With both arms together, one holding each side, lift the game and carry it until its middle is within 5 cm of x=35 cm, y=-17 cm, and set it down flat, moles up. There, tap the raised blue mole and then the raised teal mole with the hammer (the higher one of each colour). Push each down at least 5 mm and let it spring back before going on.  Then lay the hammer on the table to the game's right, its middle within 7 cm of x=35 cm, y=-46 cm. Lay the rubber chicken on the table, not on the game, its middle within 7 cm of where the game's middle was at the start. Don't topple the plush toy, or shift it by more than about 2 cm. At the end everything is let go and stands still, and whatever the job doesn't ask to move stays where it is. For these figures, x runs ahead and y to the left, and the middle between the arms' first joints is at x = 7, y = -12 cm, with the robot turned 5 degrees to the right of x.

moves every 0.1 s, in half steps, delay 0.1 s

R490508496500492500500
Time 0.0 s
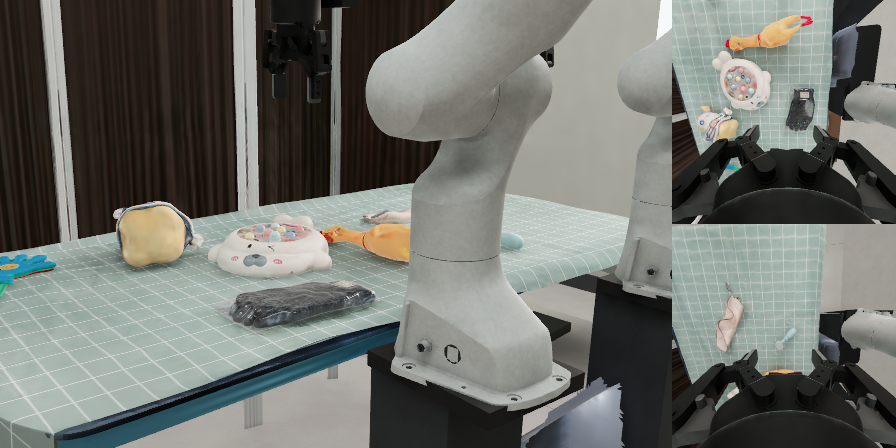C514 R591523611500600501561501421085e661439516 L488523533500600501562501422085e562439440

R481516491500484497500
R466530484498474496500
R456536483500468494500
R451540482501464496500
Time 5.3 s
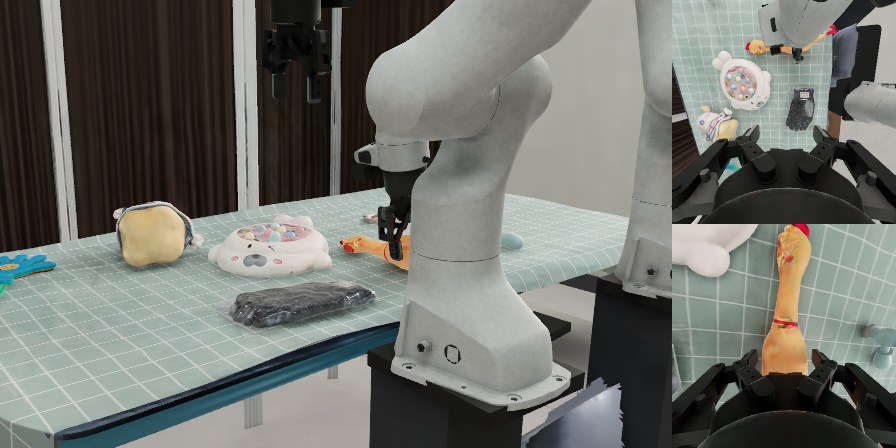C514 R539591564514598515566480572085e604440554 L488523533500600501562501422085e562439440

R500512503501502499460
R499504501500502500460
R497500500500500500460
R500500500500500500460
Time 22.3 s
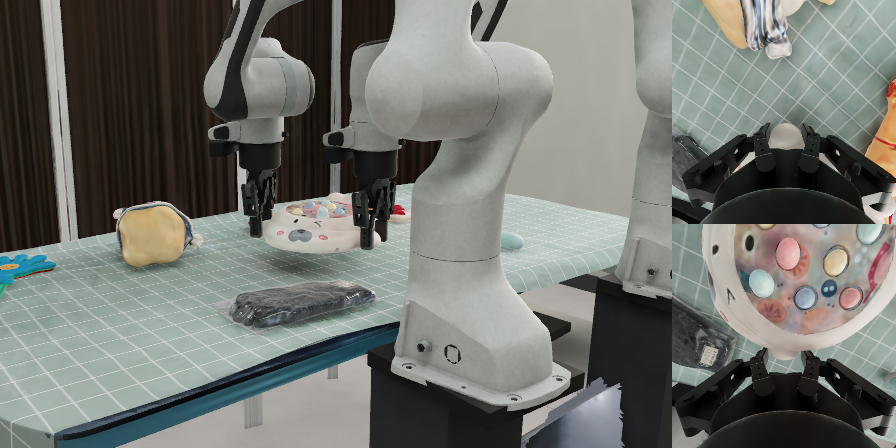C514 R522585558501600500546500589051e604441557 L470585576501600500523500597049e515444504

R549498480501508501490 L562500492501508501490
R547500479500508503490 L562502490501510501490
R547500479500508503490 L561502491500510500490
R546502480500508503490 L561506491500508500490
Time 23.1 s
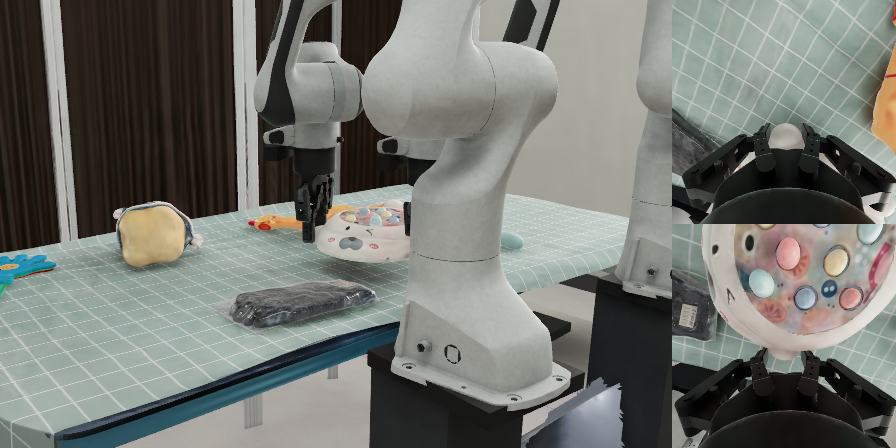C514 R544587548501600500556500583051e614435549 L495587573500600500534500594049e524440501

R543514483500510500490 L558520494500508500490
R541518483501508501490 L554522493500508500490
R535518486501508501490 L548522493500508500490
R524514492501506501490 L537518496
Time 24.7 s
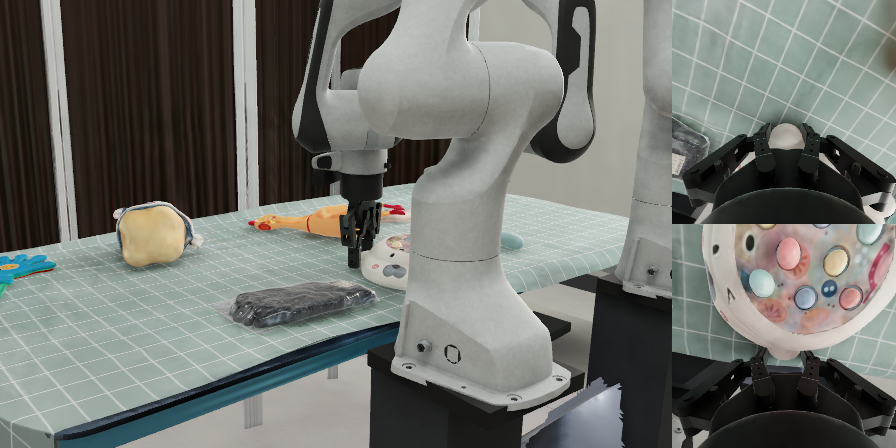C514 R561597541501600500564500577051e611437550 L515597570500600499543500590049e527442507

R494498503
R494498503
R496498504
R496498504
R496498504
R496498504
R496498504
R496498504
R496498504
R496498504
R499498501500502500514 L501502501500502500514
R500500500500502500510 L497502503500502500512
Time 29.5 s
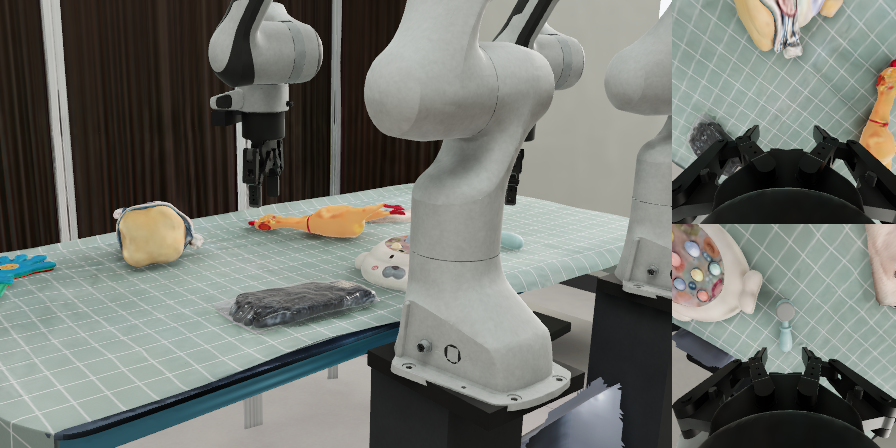C514 R589574601499600501521500598055e633433527 L471571569500600500524500597085e524437492

R510514507 L483496501
R507510504 L487498502
R507506498 L490500502
R504504496 L492500503
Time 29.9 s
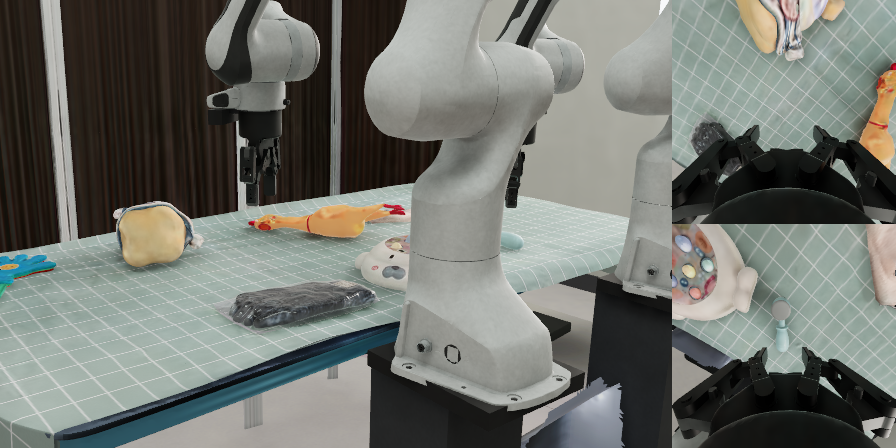C514 R590575603499600500521500598055e631432530 L470570568500600499523500597085e523437492

R505504494 L492498503
R505504494 L493500502
R505504494
R503502497
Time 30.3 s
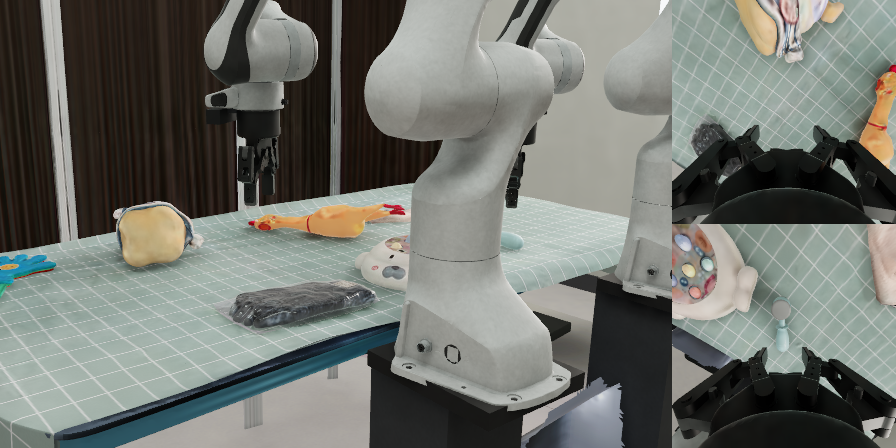C514 R590576602500600500521500598055e631432530 L469570569500600500523500597085e523437492

hold
hold
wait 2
R501510499500498500500
R500520497
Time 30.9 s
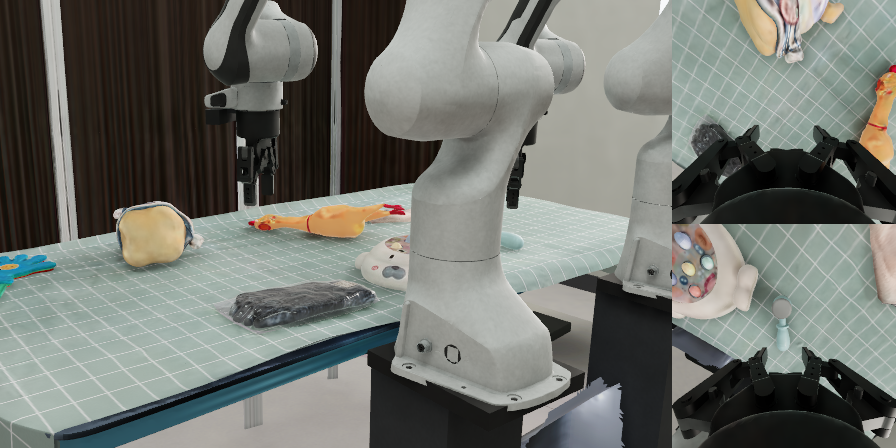C514 R590576602500600500520500598055e631432531 L469570569500600500523500597085e523437492

R499542499
R499554499500498500500
R500562500
R500560503
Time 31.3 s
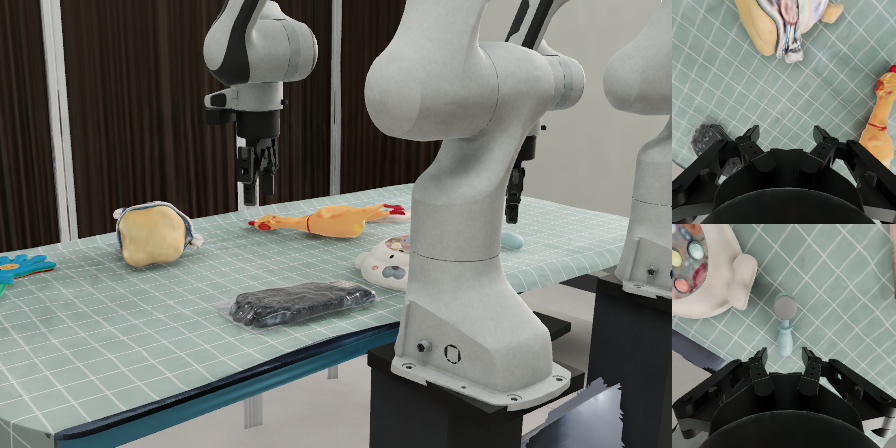C514 R590585601500600499519501598055e628432543 L469570569500600500523500597085e523437492

R499548504
R499540504
R499526504
R499524501e512514560
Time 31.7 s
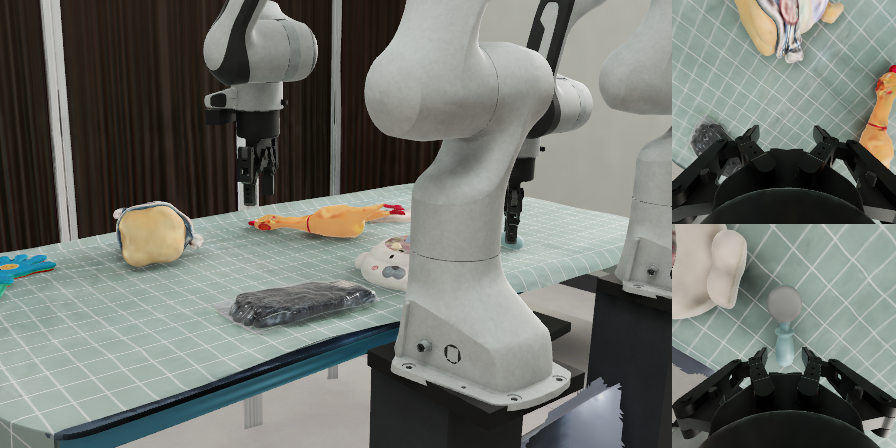C514 R590594601500600499519501598055e627434562 L469570569500600500523500597085e523437492

R497514500500500500460
R497504503500500500460
R497496503503500500460
R500498500500500500460
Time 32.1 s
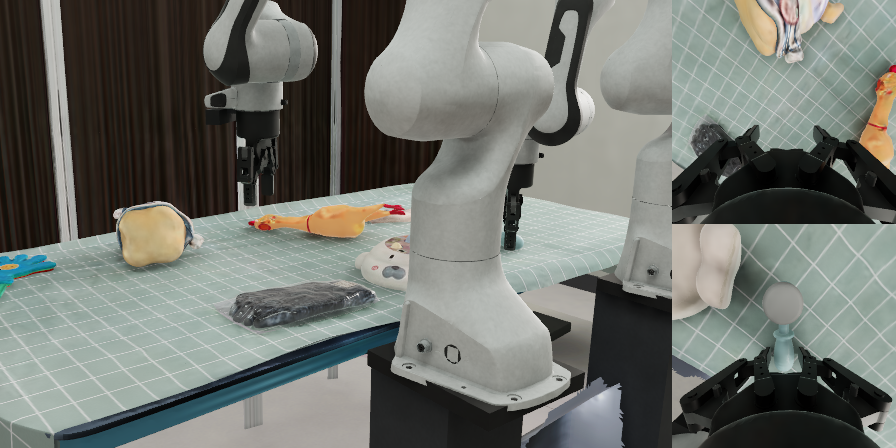C514 R590596602500600499519500598039e628436569 L469570569500600500523500597085e523437492

R500498500500500500465
R500500500500498500470
R500500500501500501470
R500500500500500500470
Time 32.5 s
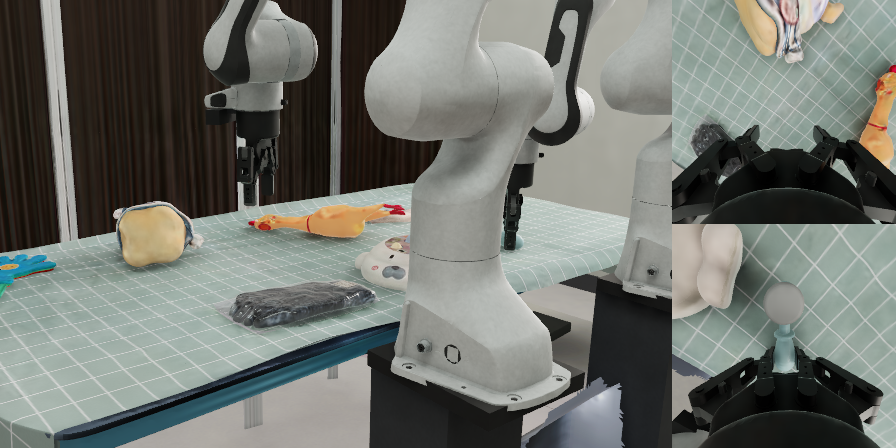C514 R590596602500600500519500598030e628436569 L469570569500600500523500597085e523437492

hold
hold
hold
hold
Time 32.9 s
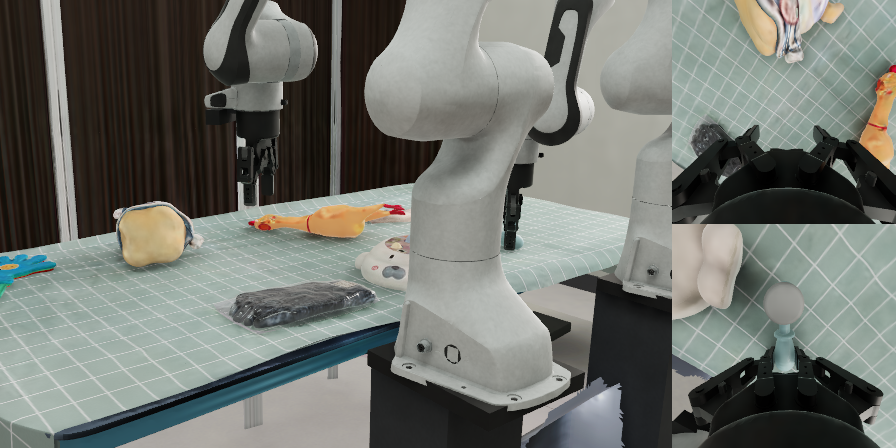C514 R590596602500600500518500598030e628436568 L469570569500600500523500597085e523437492

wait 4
R500490500
R500480500
R501458499
R501444496
R497446494e485486370
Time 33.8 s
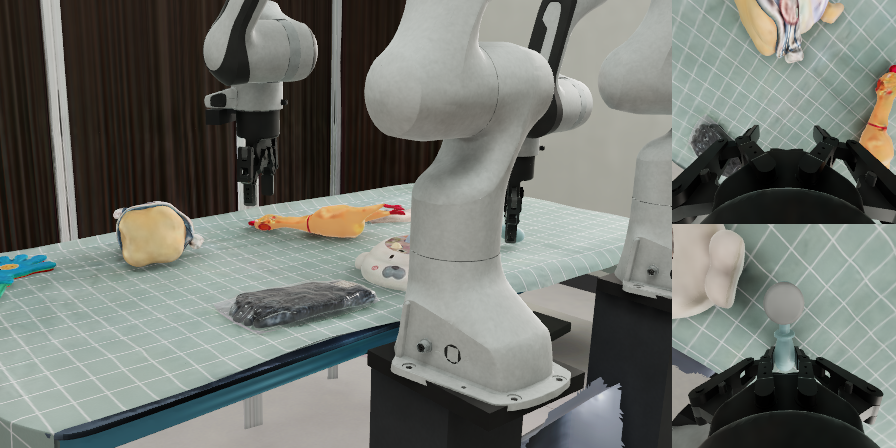C514 R591592602501600500518500598030e627434559 L469570569500600500523500597085e523437492

R496452493e497492390
R494474492
hold
R501506501
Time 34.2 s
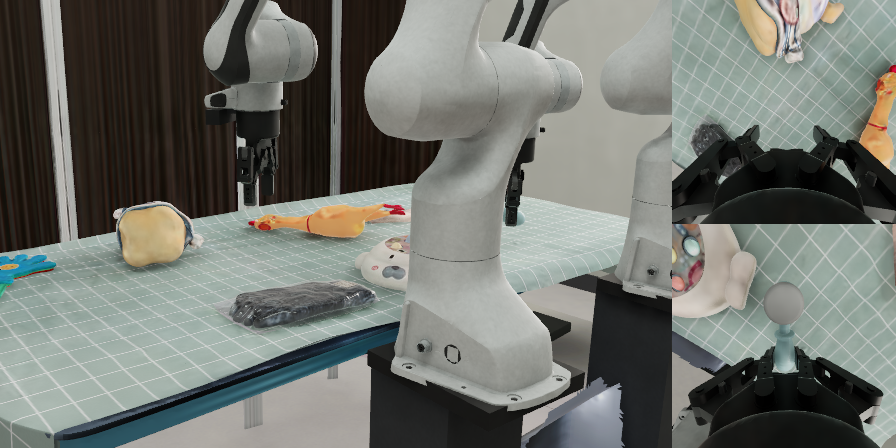C514 R590584601501600500518500598030e625432541 L469570569500600500523500597085e523437492

hold
hold
hold
hold
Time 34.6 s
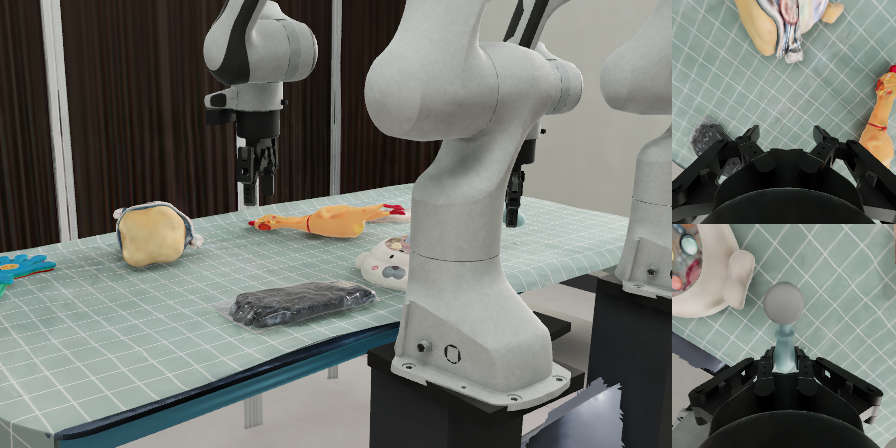C514 R590585602500600500518500598030e625432542 L469570569500600500523500597085e523437492

hold
R493492496501498499490
R487484490501494496490
R474466481501486493490
R468456476501482490490
R460454473501480490490
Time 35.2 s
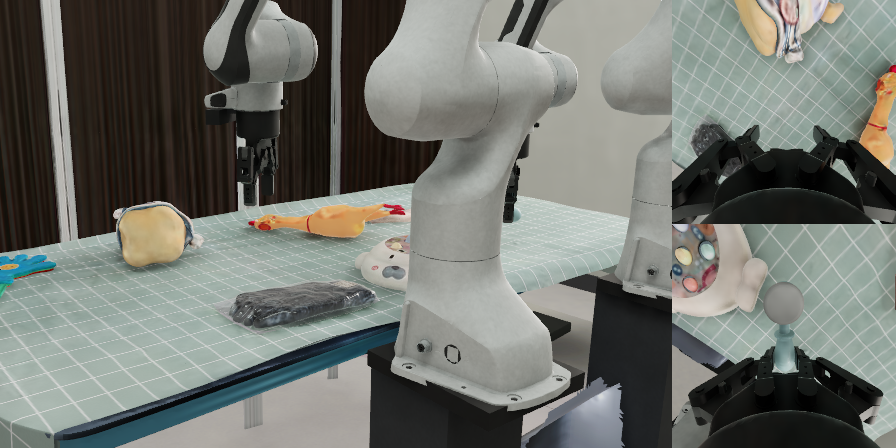C514 R586581599504600500510499599030e626433535 L469570569500600500523500597085e523437492

R462460473501482490490
R459468470501482490490
R458472469501480487490
R452484466501480487490
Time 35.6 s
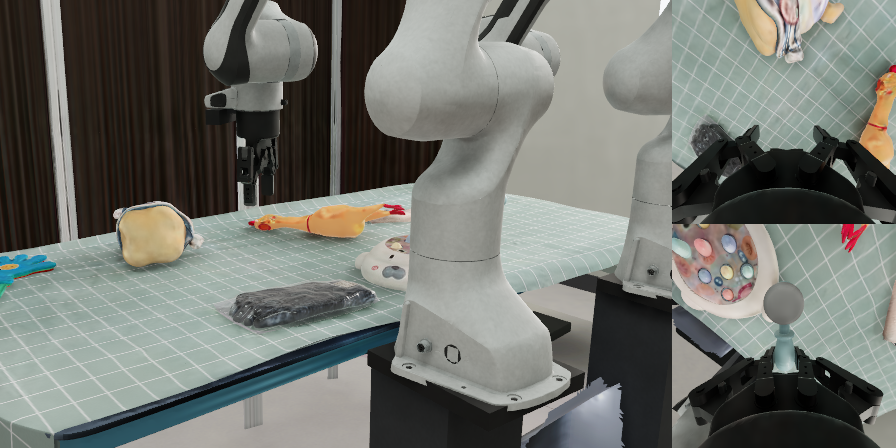C514 R578573593511599502495499600030e628434524 L469570569500600500523500597085e523437492

R451494468502482489490
R451502468501482490490
R455502472501484490490
R468500484500490494490
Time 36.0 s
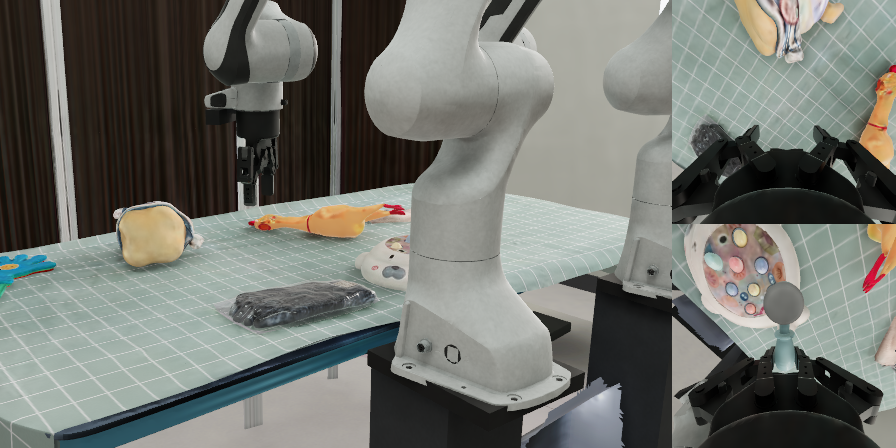C514 R567571585518598505480498598030e626435524 L469570569500600500523500597085e523437492

R477500487500492494490
R481502485500492494490
R477500484503492494490
R481500491501494496490
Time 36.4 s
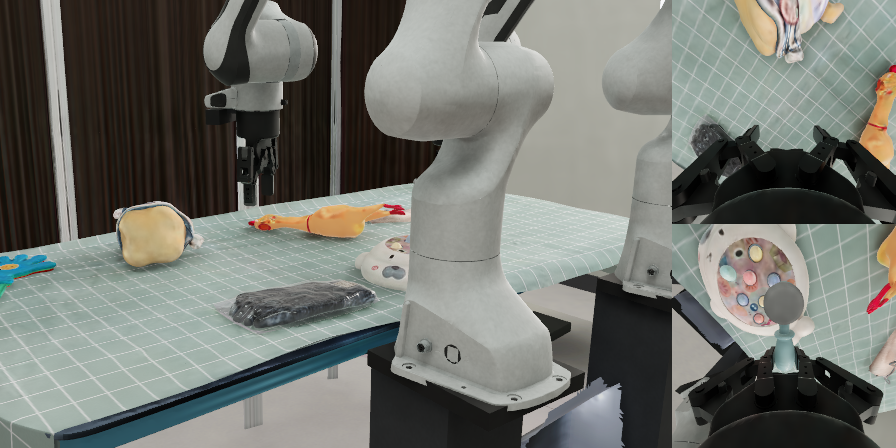C514 R562571582521598507473499596030e624434527 L469570569500600500523500597085e523437492

R487502493500494497490e495498520
R491502495
R491500495500498497490
R491500492501496496490
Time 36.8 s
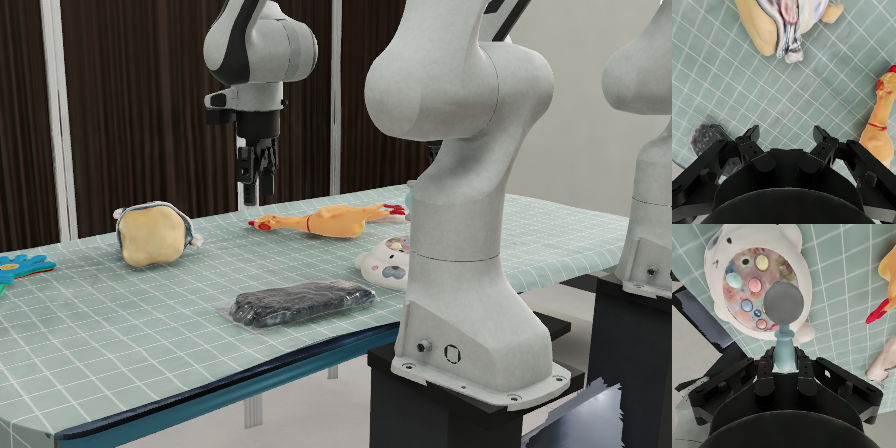C514 R559571581522597507470500595030e623434530 L469570569500600500523500597085e523437492

R487500490
R489500495501496499490
R496500499
hold
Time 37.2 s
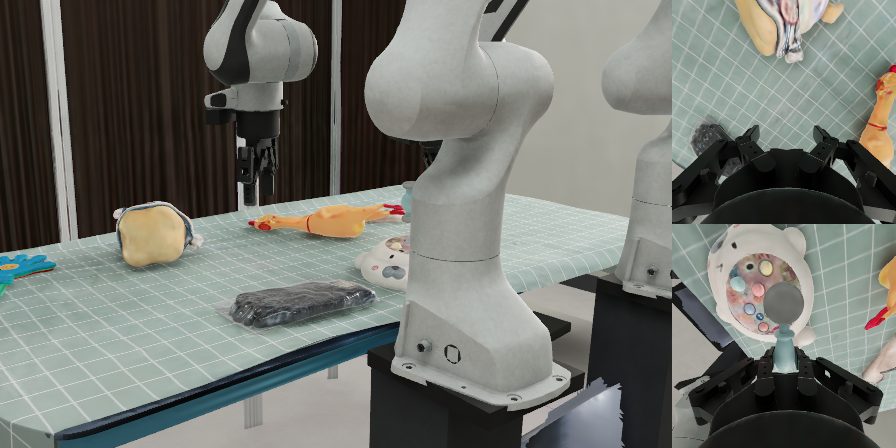C514 R557571579524597509467500594030e622434531 L469570569500600500523500597085e523437492

hold
hold
R500510500
R500520500
R500526500
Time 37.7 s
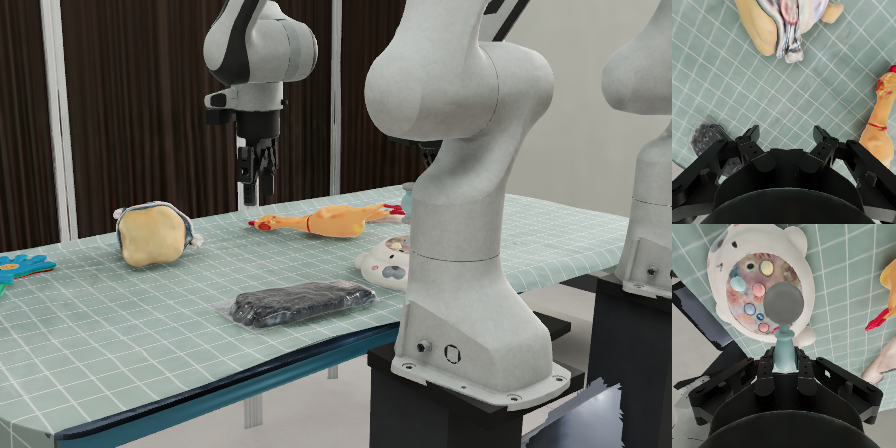C514 R557572579524597509467500594030e622434533 L469570569500600500523500597085e523437492

R500522503
R499518501
R499514499
R499514499
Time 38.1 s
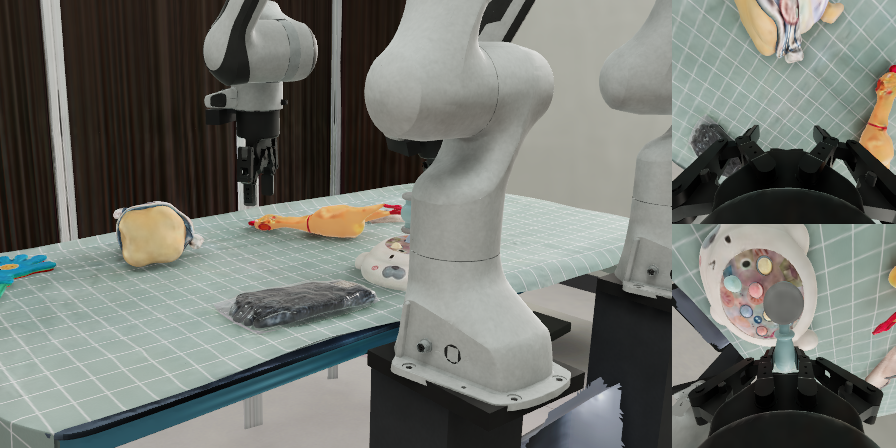C514 R557576579524597509467500594030e620433541 L469570569500600500523500597085e523437492

R499514501
R500514500
R500508500
hold
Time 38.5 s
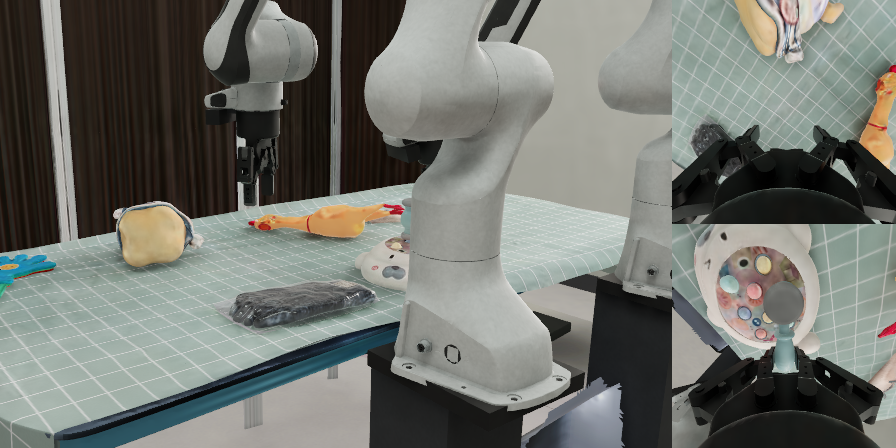C514 R557579579524597509467500594030e620433548 L469570569500600500523500597085e523437492

hold
hold
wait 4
R500490500
R500478500
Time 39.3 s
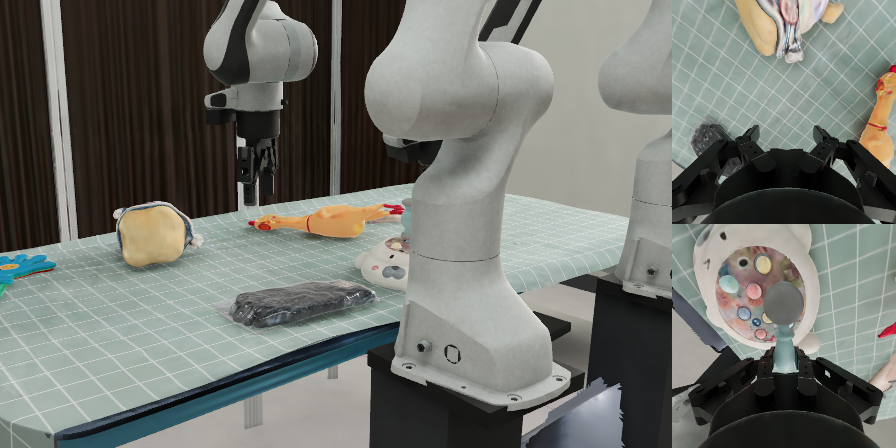C514 R557579579524597509467500594029e620433546 L469570569500600500523500597085e523437492

R500462492
R501454482
R505470463
R508490447
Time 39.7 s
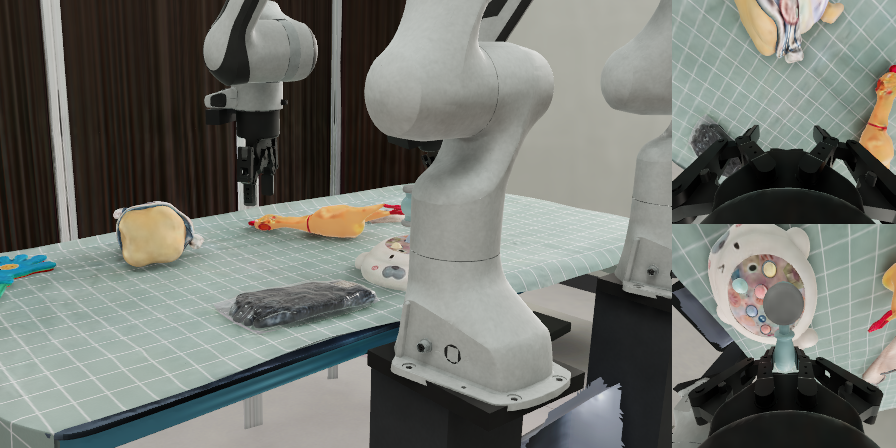C514 R557572577524597510467499594029e622434530 L469570569500600500523500597085e523437492

R509504435
R507500440
R503496465
R503502473
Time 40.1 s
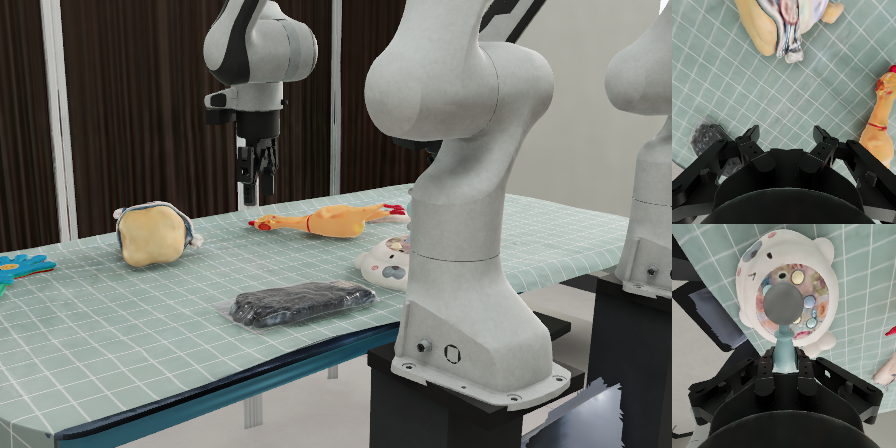C514 R558571565524597510466499594029e627435521 L469570569500600500523500597085e523437492

R505508474
R503508467
R501514479
R500518494
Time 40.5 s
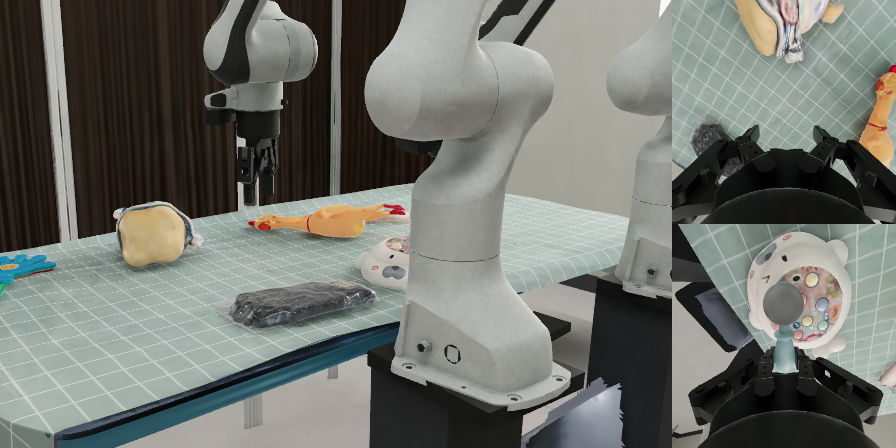C514 R559573560524597510466499594029e628435520 L469570569500600500523500597085e523437492

R499520501
R496516499
R497512497
R498514496
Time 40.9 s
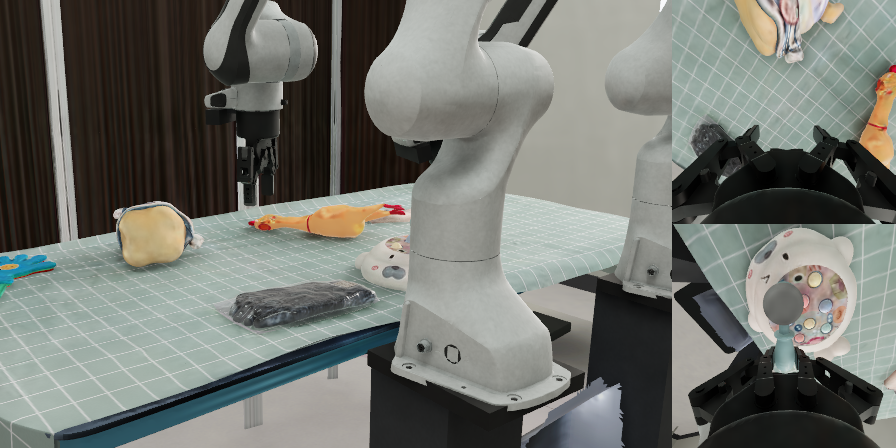C514 R559576560524597509467499594029e626435523 L469570569500600500523500597085e523437492

R499516499e485494533
R500510500e490496529
R497504500
hold
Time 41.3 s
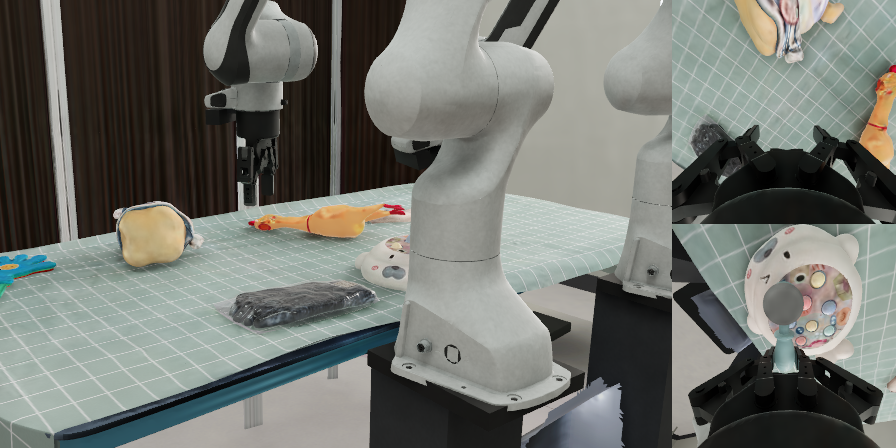C514 R559578560524597509467499594029e624434527 L469570569500600500523500597085e523437492

hold
hold
hold
R500488503 L503500506
R503476506 L506500508
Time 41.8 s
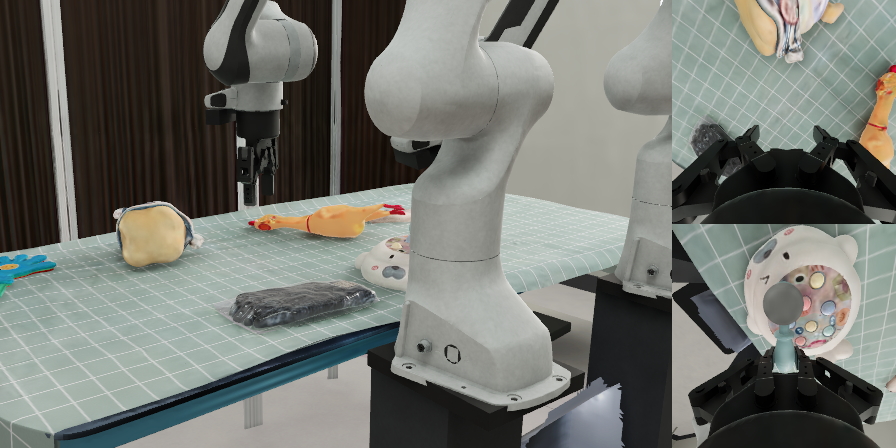C514 R559578560524597509467499594029e624434526 L469570569500600500523500597085e523437492

R508472529499500501490 L513502521503500500500
R514480549497500503490 L518504531
R519494565496500504490 L522506538504500498500
R520500566497500506490 L522506540506500497500
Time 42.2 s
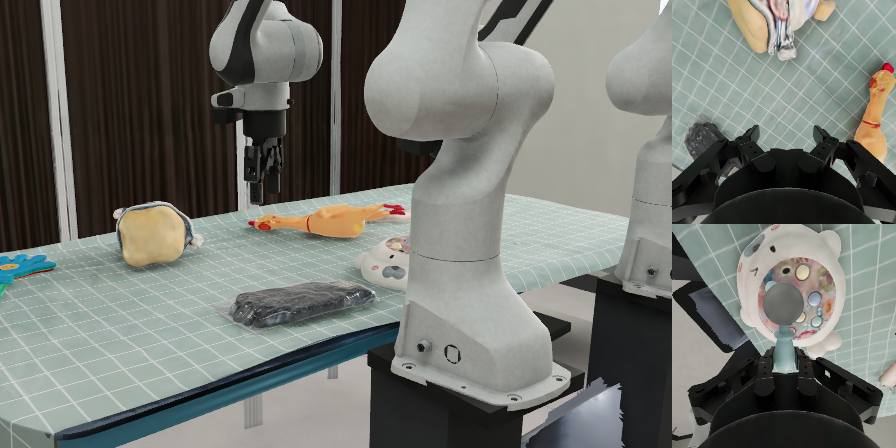C514 R561574567523597508467500594029e627435523 L472570573500600501523499597085e523437493

R519502562499500507490 L521504539506500497500
R525500562497500506490 L522506538504500498500
R527500564497498506490 L525506540504498498500
R529500560497498506490 L525506540504500498500
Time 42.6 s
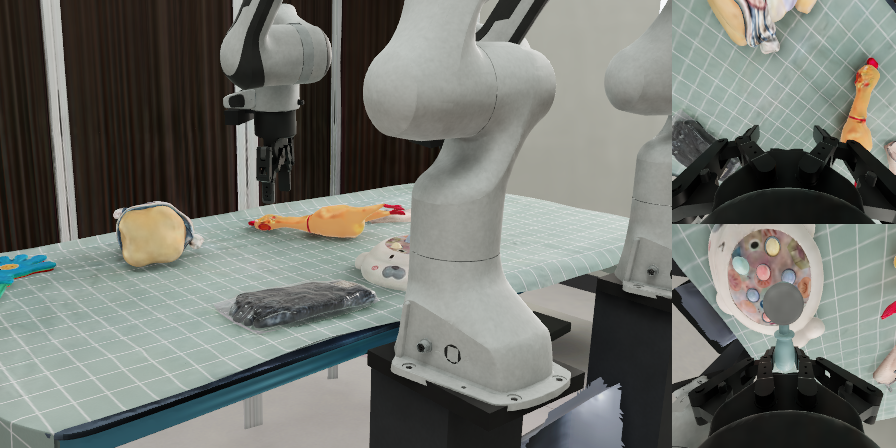C514 R566574580519598507467500595029e626434526 L477571580501600504523495597085e523438496

R531502557497500506490 L522504538504500498500
R534500557497500506490 L521504539504500498500
R537500557 L522506540504500498500
R540502551499498504490 L522506540506500497500
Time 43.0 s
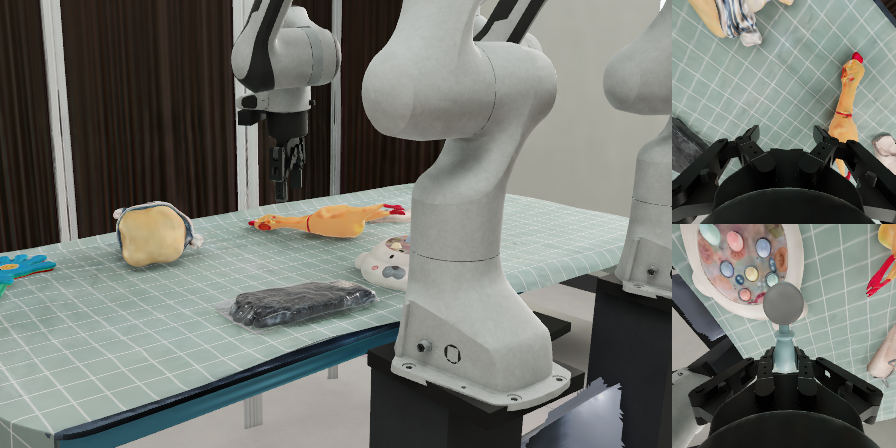C514 R573574593515599505468500595029e626433529 L482571588502600507523493597085e523439499

R543504548499498507490 L524506539507500498500
R545506548497500509490 L522506538
R548510545497500506490e510494534 L524506539504498498500
R548514542497500506490 L522506540
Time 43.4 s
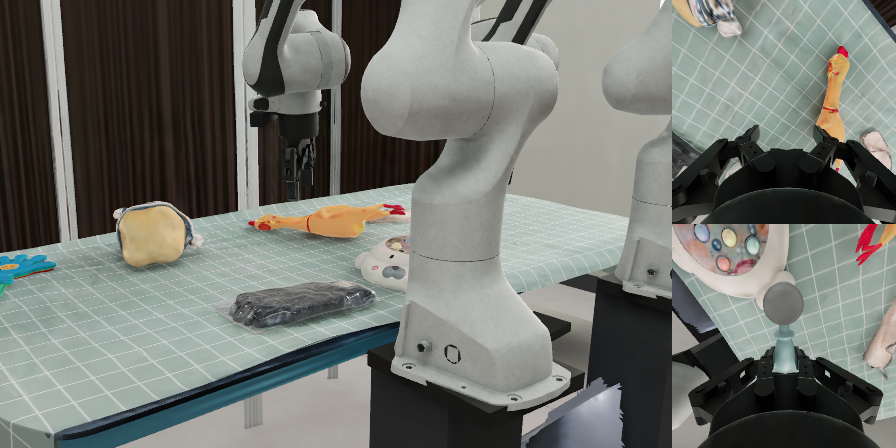C514 R582574603511599504467500595029e627433533 L487572596503599511523489597085e523441503

R548522540497498506490 L521506539504500498500
R549526535499498507490 L524506539504500498500
R550530531 L524504539506500500500
R550532528499500504490 L524504539504500498500
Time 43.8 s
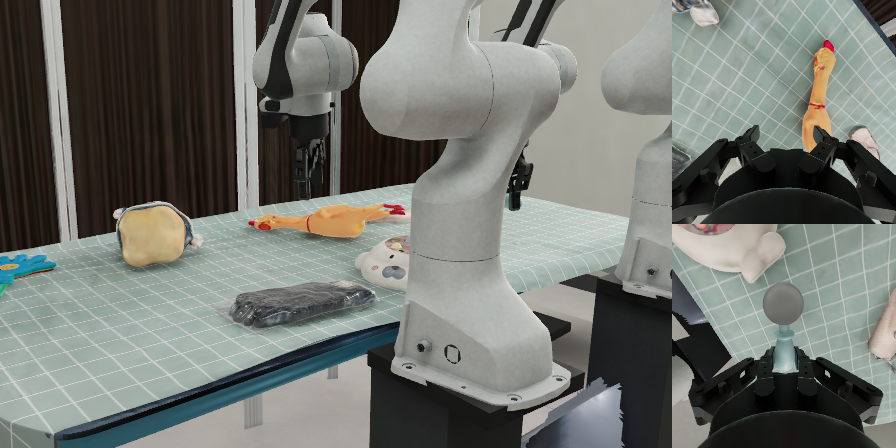C514 R592579611507600502467500594029e628432543 L491573603503599514523486596085e523443506

R550536525497500506490 L524506539504500498500
R550538525499500507490 L522506540504500498500
R530524515 L513506524
R526520511500498503490 L512504519503500497500
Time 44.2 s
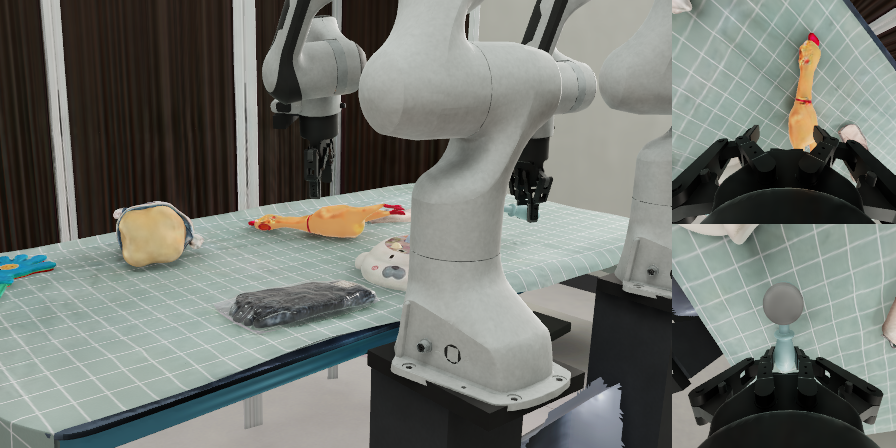C514 R603586616503600501468500595029e629432554 L496574610504599516523483596085e523445510

R523518513 L511504521
R533524515499500504490 L515504528504500498500
R522518509 L510504518
R510510507 L507502513
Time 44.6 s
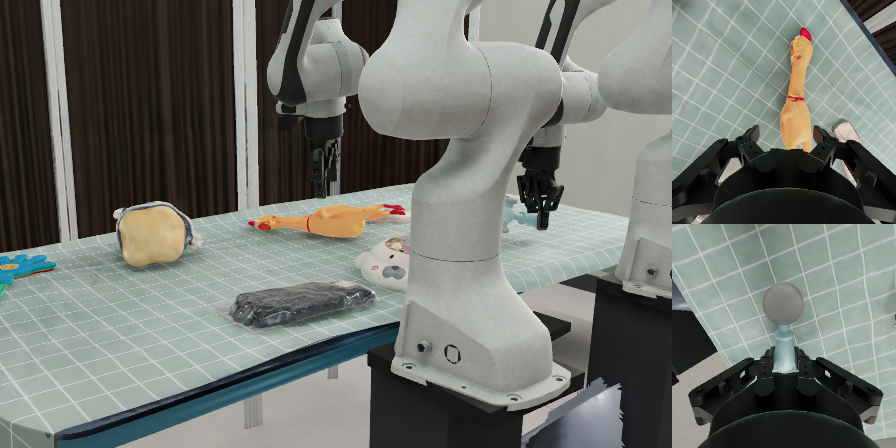C514 R608590618501600500467500595029e632433562 L499574614505598518522481596085e523446512

R509510505 L507502513
R513516507 L509504517
R512516508499500501490 L508506515501500499500
R507510507 L503504511
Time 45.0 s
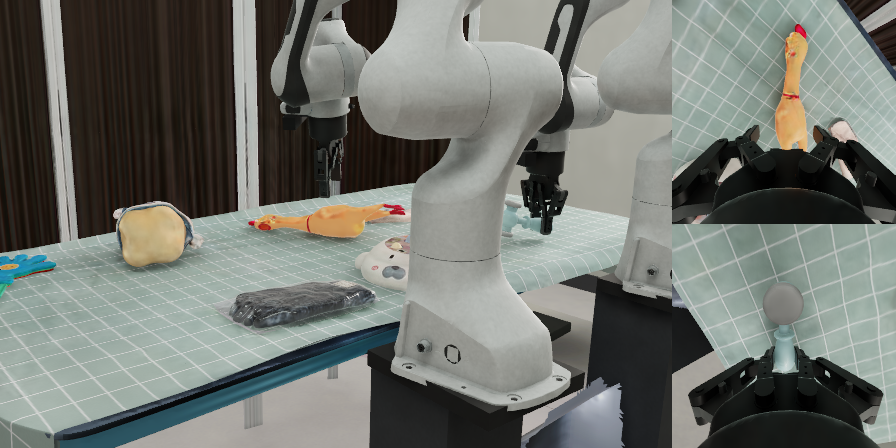C514 R610593619501600500467500594029e634435567 L500574617505598519522480595085e523447513

R504510504 L505502510
R504512501 L507502510
R503516503 L506502511
R502508504 L504502507
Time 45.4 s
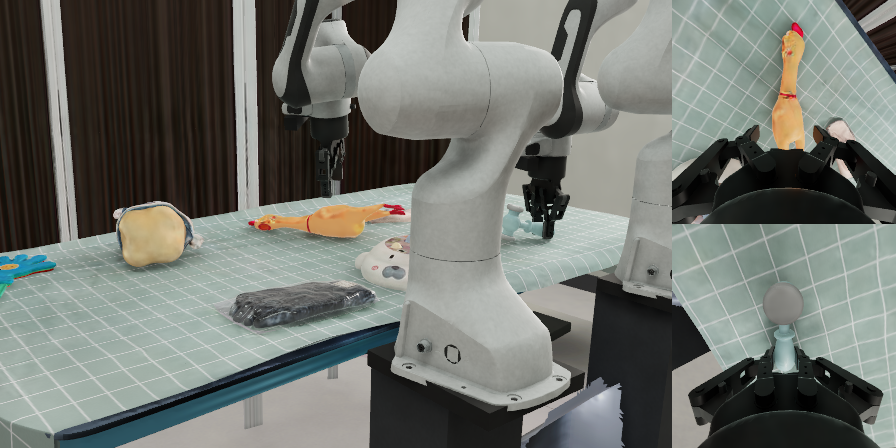C514 R611595619501600500467500594029e635436571 L501574618505598520522480595085e523448514

L502502504
hold
hold
hold
hold
